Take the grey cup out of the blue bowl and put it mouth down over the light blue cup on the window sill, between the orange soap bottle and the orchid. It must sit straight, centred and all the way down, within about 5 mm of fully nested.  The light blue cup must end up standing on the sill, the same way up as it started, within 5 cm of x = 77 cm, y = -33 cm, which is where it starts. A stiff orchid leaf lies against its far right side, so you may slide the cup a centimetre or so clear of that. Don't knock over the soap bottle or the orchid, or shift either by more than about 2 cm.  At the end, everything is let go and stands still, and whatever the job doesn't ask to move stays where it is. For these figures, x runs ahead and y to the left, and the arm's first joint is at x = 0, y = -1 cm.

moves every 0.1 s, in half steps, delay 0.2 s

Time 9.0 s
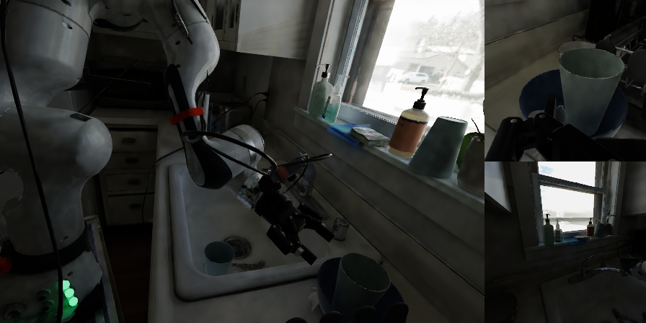C525 R555591343574525437435499424087e438480388

R522520486
R537532476
R553542467
R565546461
R571548460
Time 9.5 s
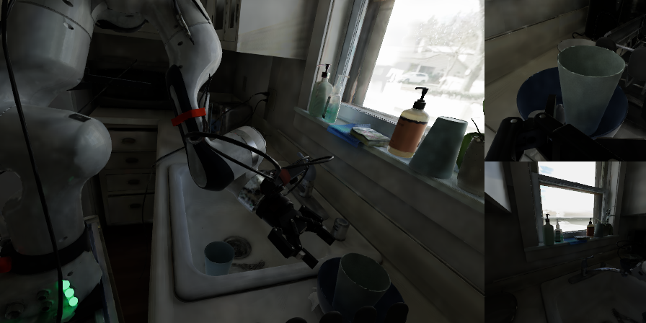C525 R556592341573527438435499424087e441481388

R571546460
R569542461
R559538466
R552536469
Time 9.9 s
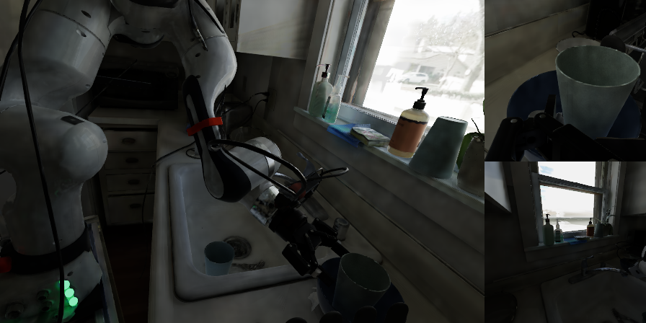C525 R564596334573527437435499424087e448487391

R541532479
R532530485
R523528492
R517526495
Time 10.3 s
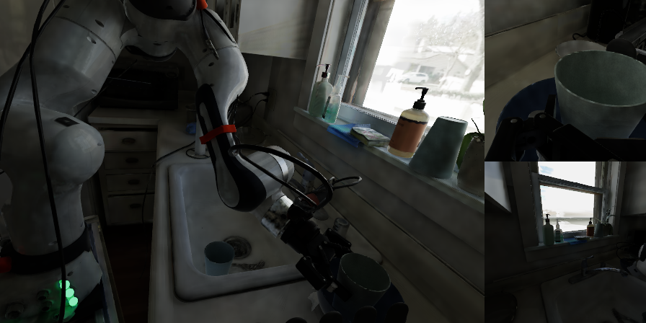C525 R570598329573526437435499424087e454492393

R514524498502500500460
R512524500502500500460
R510522500502500500460
R510522500502500500460
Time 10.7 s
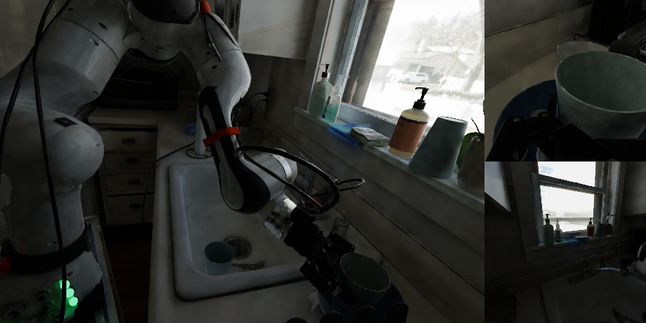C525 R571599329573525437435499424083e455493393

R508522499502500500460
R504522499502500500460
R496504499
R490486500
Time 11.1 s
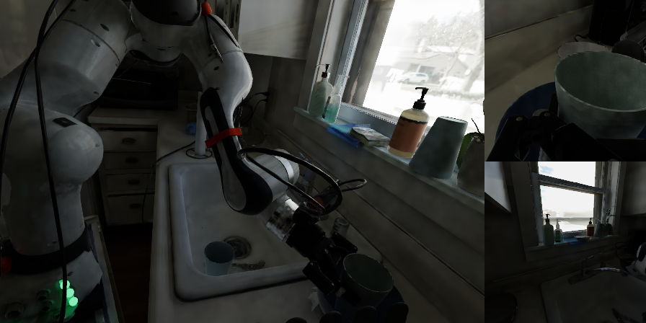C525 R572599329573525437435500424081e456494393

R486456500
R482428501
R476390514500498502490
R470366525503494504490
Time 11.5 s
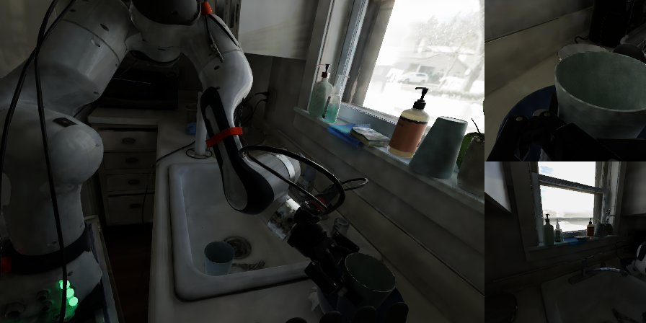C525 R573598328574525437435500424081e456494394

R477360546503490506490
R486366561505486507490
R500380575506486509490
R513392583506484509490
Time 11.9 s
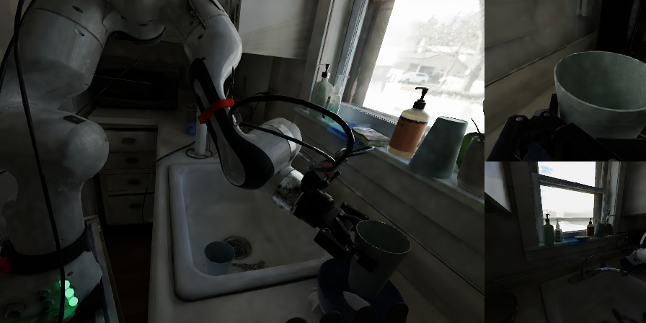C525 R574576332577522440438500421081e445483388

R521402592503486508490
R530404598503486506490
R532412598503488506490
R530418596501490504490
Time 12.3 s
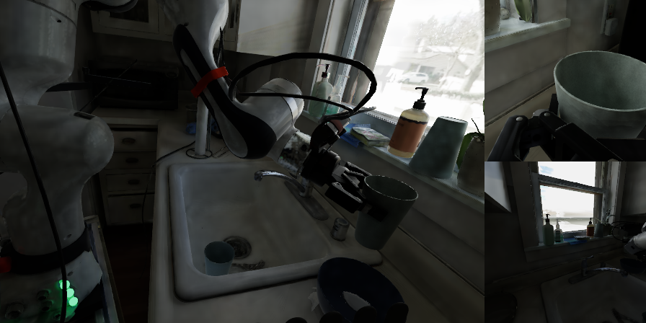C525 R578559345582524448446500416081e436472376

R525434581501492504490
R519446570501494504490
R514460550503496504490
R510472537
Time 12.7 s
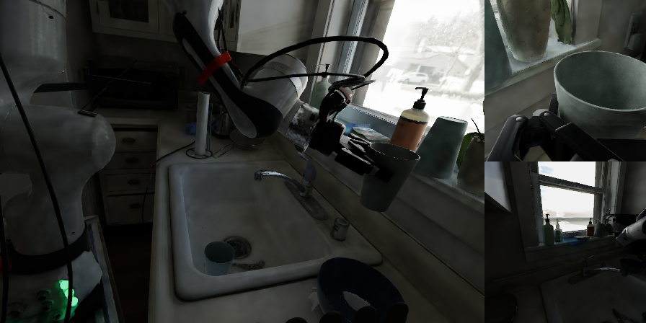C525 R583548358585524453452500413081e433470372

R504484522
R500492514503500506490
R498498511503500506490
R495500509503500506490
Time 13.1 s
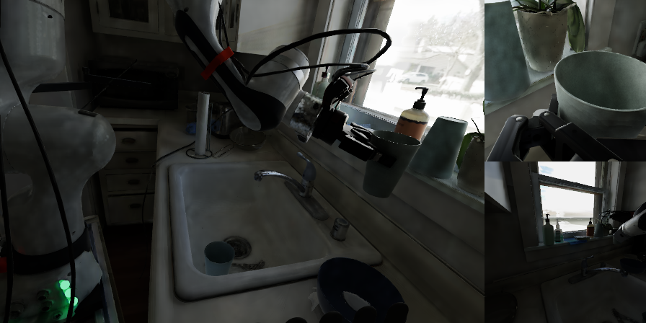C525 R585543364586523455454500411081e433469371

R495500509
R495500509
R497498507
R499498504
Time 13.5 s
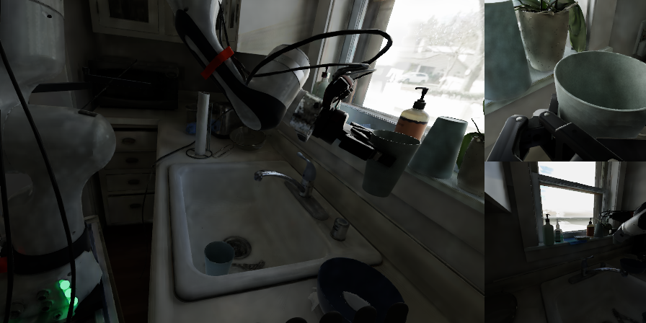C525 R585543364586524455454500411081e433469371

hold
hold
hold
hold
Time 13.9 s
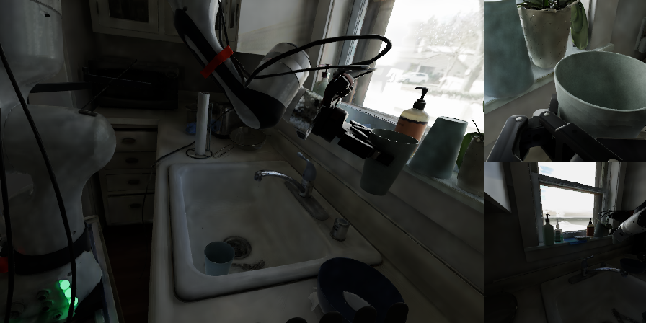C525 R585543365586526456454500411081e433468369

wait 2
R500498498464490516490
R500498498430480534490
R500498498397470551490
R500498498378464562490
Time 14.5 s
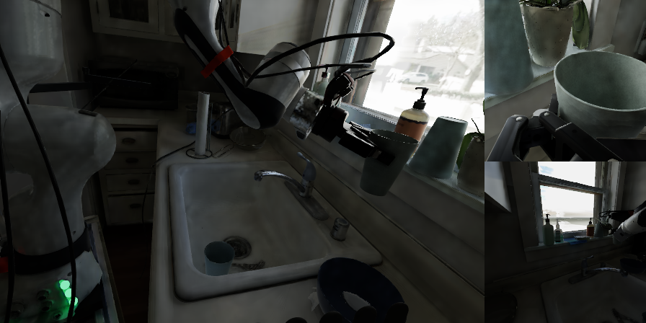C525 R585543365586527456457491410081e433468369

R500500500373462565490
R500500502401470550490
R500500502397468551490
R500498502389466554490
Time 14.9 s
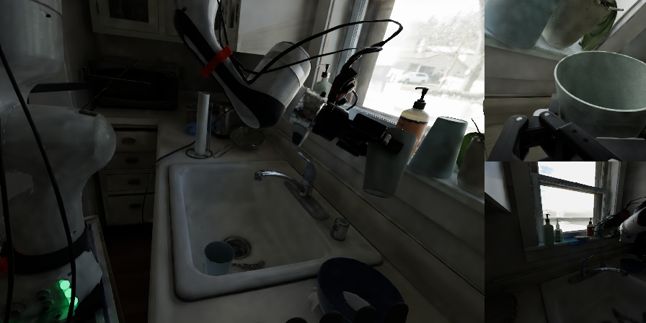C525 R585542365585527455478441422081e432469370

R500498502412472543490
R500500502404470548490
R503486504416476534490
R503472508425480522490
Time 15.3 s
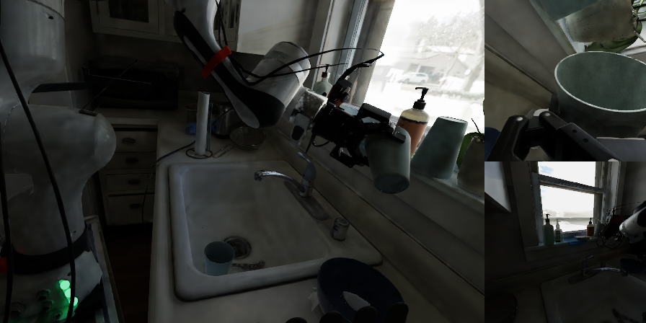C525 R585542365585527455508408461081e431470373

R504454512435482509490
R505440517438484502490
R507428521437484500490
R509420521439484498490
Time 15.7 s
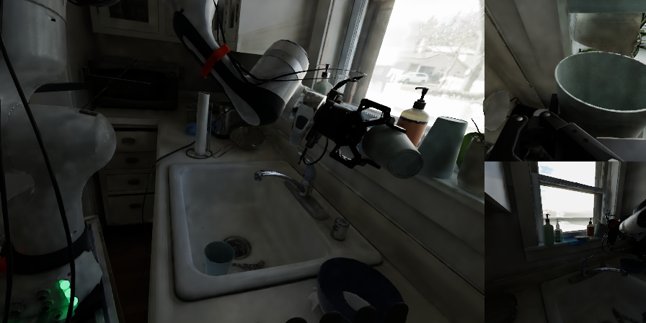C525 R585539366586522455525403501081e429471377

R514418522439484496490
R516418522439484496490
R520420523439484496490
R523422527439486498490e487546569
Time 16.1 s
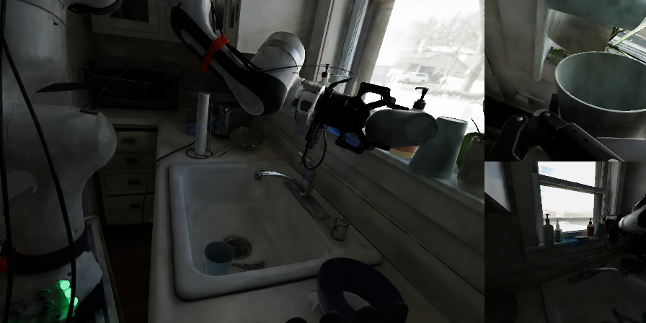C525 R586530369589511456524406525081e426473382

R527426530439486498490e494554576
R531430531437484498490
R540438532437484500490
R545446529437486500490e527572581
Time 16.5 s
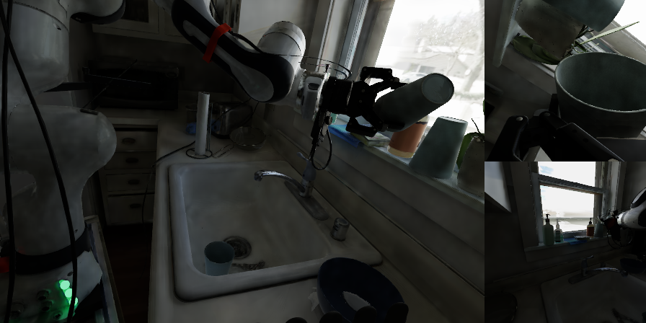C525 R589518372592499461520416550081e424476387

R557456527438486502490e541576578
R565466528438486502490
R574484529438486502490
R579500528440488504490e576578557
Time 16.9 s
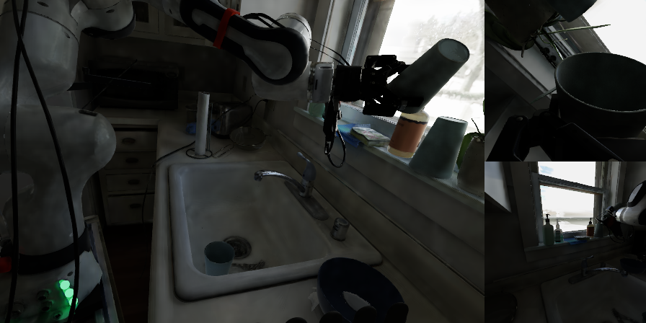C525 R595506377595486471514435575081e426483395

R585514523442488503490e581578550
R586522519442488505490
R587534514442486505490
R585540511442488505490e583568523
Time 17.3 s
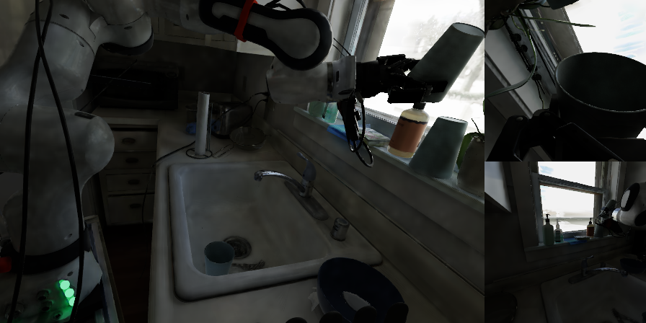C525 R603501381596478480509456589081e433489399

R566536506458490505490e564558520
R557536503460490504490
R552538506462490504490
R549542502462490504490
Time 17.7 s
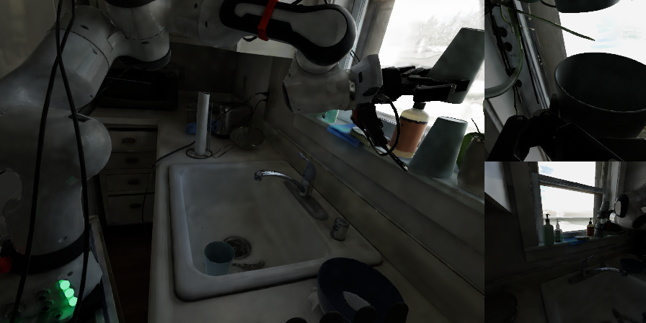C525 R613501383596475491504480598081e443495402

R546544497472494504490
R543544493483496505490
R539544494489498506490
R538542494491498506490
